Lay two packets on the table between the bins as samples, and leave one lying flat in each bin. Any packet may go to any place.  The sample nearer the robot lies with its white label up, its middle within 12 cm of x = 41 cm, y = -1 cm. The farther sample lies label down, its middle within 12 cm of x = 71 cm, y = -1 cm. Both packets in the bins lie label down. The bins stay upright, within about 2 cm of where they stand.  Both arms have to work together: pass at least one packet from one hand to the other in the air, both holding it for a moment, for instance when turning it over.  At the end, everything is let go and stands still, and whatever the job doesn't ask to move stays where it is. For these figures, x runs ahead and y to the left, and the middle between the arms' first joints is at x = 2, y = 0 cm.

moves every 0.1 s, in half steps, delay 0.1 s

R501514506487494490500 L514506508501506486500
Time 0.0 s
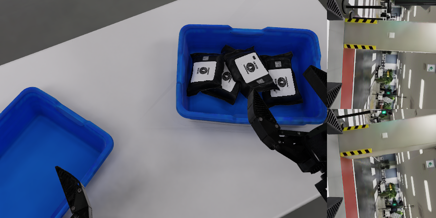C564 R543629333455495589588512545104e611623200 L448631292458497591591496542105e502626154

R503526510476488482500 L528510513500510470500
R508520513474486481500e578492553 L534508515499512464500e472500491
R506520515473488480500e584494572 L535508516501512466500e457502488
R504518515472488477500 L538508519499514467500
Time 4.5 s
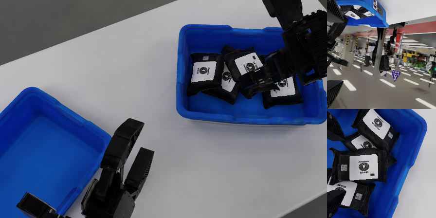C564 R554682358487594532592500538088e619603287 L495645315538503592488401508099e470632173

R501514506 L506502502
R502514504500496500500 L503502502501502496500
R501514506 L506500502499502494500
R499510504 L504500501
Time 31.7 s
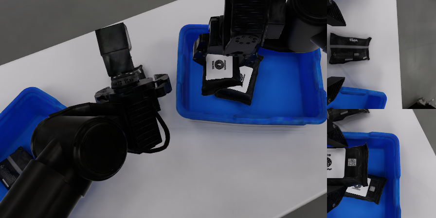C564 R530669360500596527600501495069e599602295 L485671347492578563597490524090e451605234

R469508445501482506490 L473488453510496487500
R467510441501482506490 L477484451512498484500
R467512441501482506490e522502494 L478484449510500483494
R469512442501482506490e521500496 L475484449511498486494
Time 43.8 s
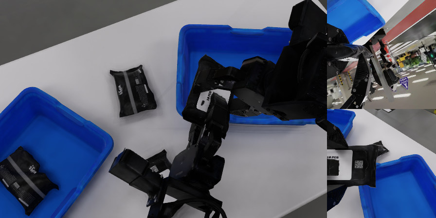C564 R522653331456584531581552473065e630603279 L523653331527514595546411500023e469632195

L497498500501500498478
L497498500500500500478
R500502497499498502540
R498500499499498502540
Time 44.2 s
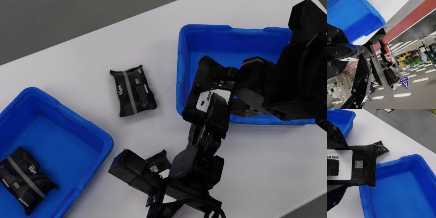C564 R522653331456584531581552473067e630603279 L523653331527514595545411500023e469632195

R502500501500500500535
R504498505501502498518
R502498504500502500505
hold
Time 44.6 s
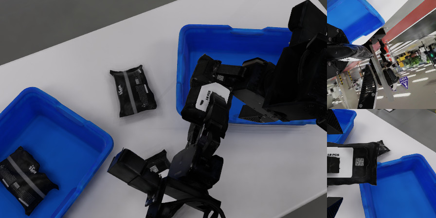C564 R522654331456585530581552473105e630603279 L523652331527514595545411500023e469632195

hold
hold
R504490501500500497500 L503500500513506542490
R510480497498500493500 L503500500526512586490
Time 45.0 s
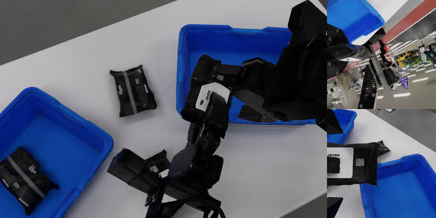C564 R522654331456584530581552473105e630603279 L523652331527514595545411500023e468632195

R508472499498500493500 L500504500526514599490
R507474500499500494500 L501504498527514597490
R506484502 L503502500515510556490
R504488501500502497500 L503504500514508555490
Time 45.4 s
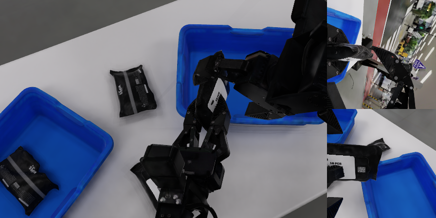C564 R524650330460587529583548472105e630602281 L523652331526513596591464480023e459627201

R506488499498502496500 L501502498522510578490e472480521
R501488498 L502498501516510559490e478484516
R502488501500500497500 L500500500517510565490
R506490499e502482514 L501500498525512591490
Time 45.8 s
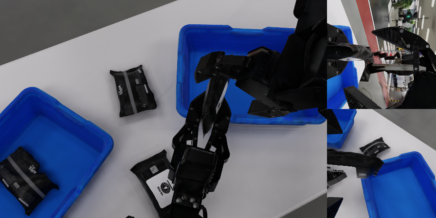C564 R525648330462588528584545471105e630601282 L523652331526513596595511472023e454624206

R503488500e504480515 L503498500529516599490
R504492498500500497500 L504496498529516599490
R501494498 L501500498528514600490
R501496498 L505496496528516600490
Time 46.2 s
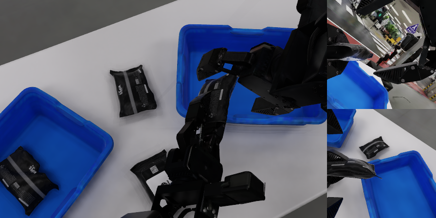C564 R526646330463589528584544470105e630599283 L522653331526513596567569472023e448618213

L510496497528516600490e497464558
Re502484511 L510500497528516600490e507460565
Re502482511 L508504496526516599490
L502504497526516602490
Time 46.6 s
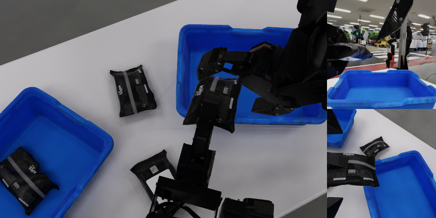C564 R526646330464589528584544470105e630597284 L523652331526513596489599489023e448609227

L501502498516510562490
L501502498506504519490
hold
hold
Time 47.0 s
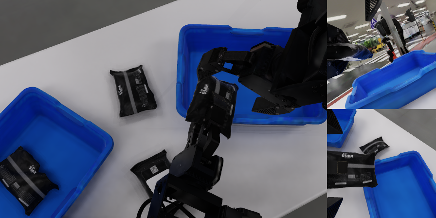C564 R526646330464589528585544470105e631597284 L523652331526514595455589500023e450601237

hold
hold
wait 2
R493530502500500497492
R488558503500500497492
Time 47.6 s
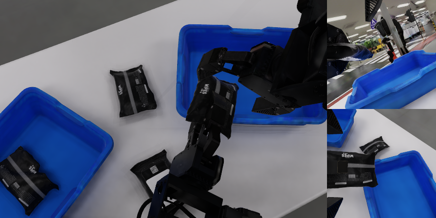C564 R526646330464589528585544470104e630597285 L523652331526514596455589500023e451601237

R486572499498498499493
R494546498498498499460
R501520496498500499460
R501504498500500500460
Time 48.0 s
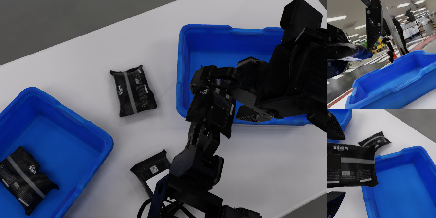C564 R523656330464589528585543470082e628600284 L523652331526514596454589500023e451601237

R501502498500500500460
R503502500498500499460 L503496500
R503504500498500499460 L503496500
R502502501500500500460 L503496500
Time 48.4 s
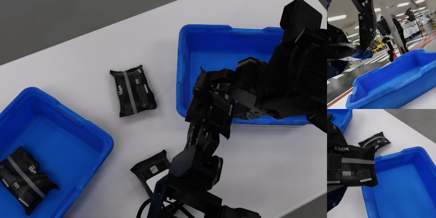C564 R523656330464589528585543471067e628600284 L523653331526514596454589499023e451601237

L503498500501502498530e496506492
L503498500501502498530e496506492
L500498500501500498526
L497504500497498500510
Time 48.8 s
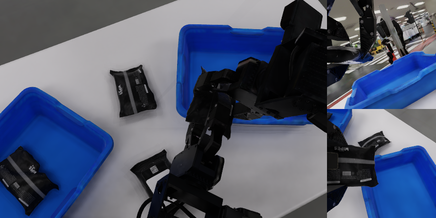C564 R524656330464589527585543470067e628600284 L523652331527512595455589501046e450601237

L497504500
hold
hold
L497502500
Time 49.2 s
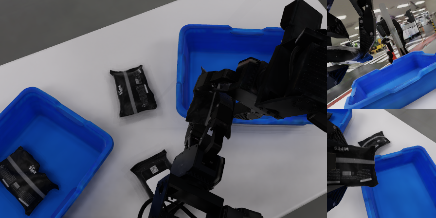C564 R524656330464589527585543470067e628600284 L524652331527513595455589500051e450601237

R508506526501500498490 L491498476
R518512553 L483494452
R530520567502502491490 L484498438
R535526563502502484490 L484494441
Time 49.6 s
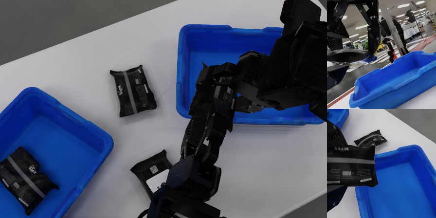C564 R526659336465590527586542471067e627599285 L521651325526513596455589500051e447601234

R533536552503500480490 L477494443e465504464
R535542546504498478490 L471494446e461504456
R537542545504498478490 L460500450498500499510
R537542545504500478490 L459492457498500499510
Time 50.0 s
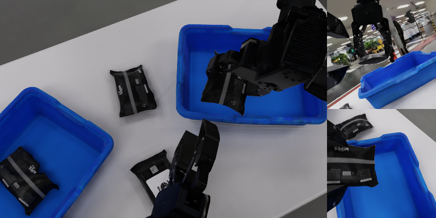C564 R534666347478593529591530473067e624598288 L516649314527513596455589501052e440600228

R537542545504500478490 L452490464499500502514
R536542542502500477490 L451486469500500500509
R535546541504500478490 L448490469500500500512e454484438
R531548538503498480490 L449488467500500500509e455484434
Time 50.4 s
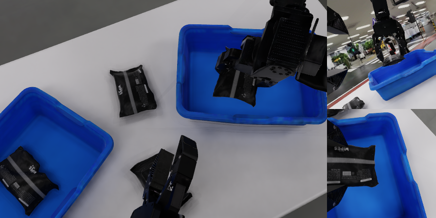C564 R541675355494594532595515474067e618599291 L506647307527513595455589501067e432597220

R527556530502498481490 L445492469498498499513
R523554529502500487490 L454486471498500499509
R512536514500500493490 L472492481500500500506
R508532509 L473492483500500500515
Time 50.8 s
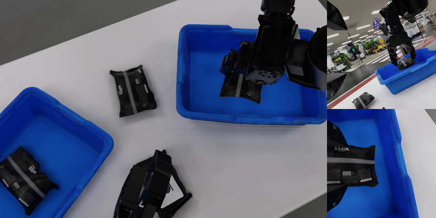C564 R546685361503594534597506475067e612601292 L497645302527513596455589500078e425593209

R501534508502500497490 L470494480500500500514
R505536504 L467494481500500500510
R502530501 L476496485
R503524502 L480496487
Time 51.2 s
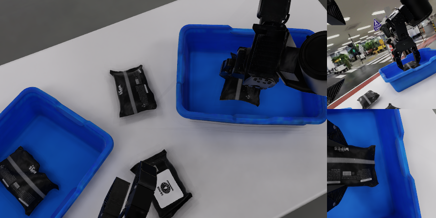C564 R547692363505594535597504475067e609602292 L491643298527513596455589501093e421589203

R503520500500500497490 L484496491
R503518500 L487498490
R502516501 L487498490
R502516501 L487498490
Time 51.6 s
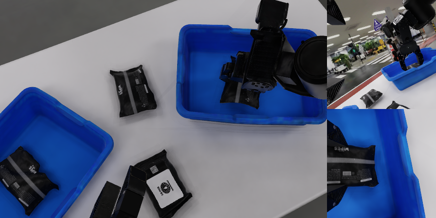C564 R548696363506594535597503475067e607603292 L488642296527512595455589501093e419587199

R500516500 L488498493
R500512500 L492498494
R500506500 L497500498
hold
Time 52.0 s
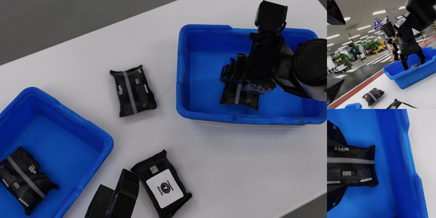C564 R549698364507594535597502475067e606604292 L485642295527513596455589501093e418585197

hold
hold
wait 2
R500500500500500497525
R500500500500500497525
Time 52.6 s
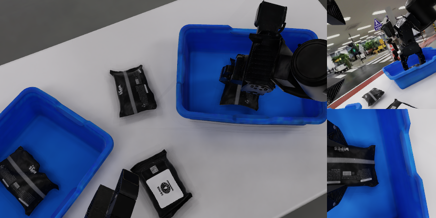C564 R548698363507594534597502475066e606604292 L485642295527513596455589501093e418585197

R499498502500500500522
R502498501500500500510
hold
hold
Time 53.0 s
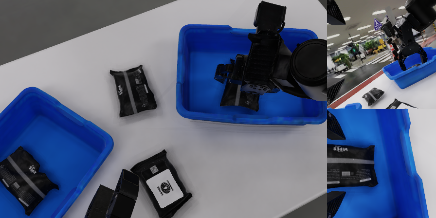C564 R549698363507594534597501475091e606604292 L485642295527513595455589501093e418585197

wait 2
R497458488
R495418476
R491396486
R494396491
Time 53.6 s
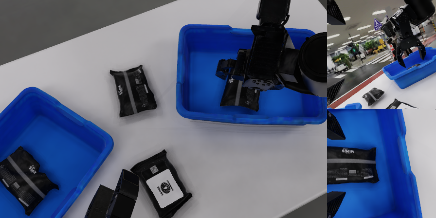C564 R548690361508594534597500475091e609602292 L485642295527513595455589501093e418585197

R494392498
R494390501
R495434504
R498476506
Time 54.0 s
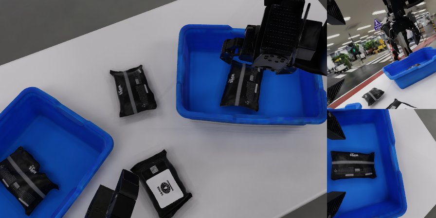C564 R547668359508594534597501475091e616596294 L485642295527513595455589501093e418585197

hold
hold
hold
hold
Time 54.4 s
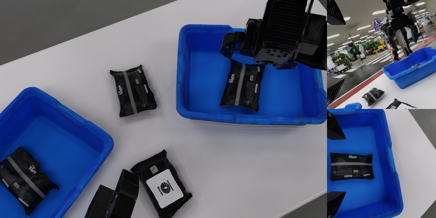C564 R547666359507594534597501475091e616595294 L485642295527513595455589501093e418585197

hold
hold
hold
hold
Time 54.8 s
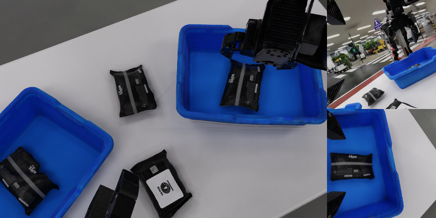C564 R547666359507594534597501475091e616595294 L485642295527513595455589501093e418585197

hold
hold
hold
hold
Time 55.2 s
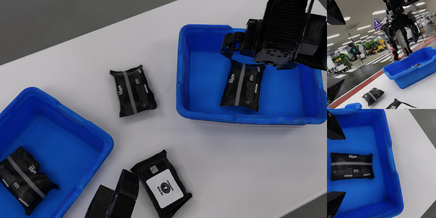C564 R547667359507594534597501475091e616595294 L485642295527513595455589501093e418585197

done
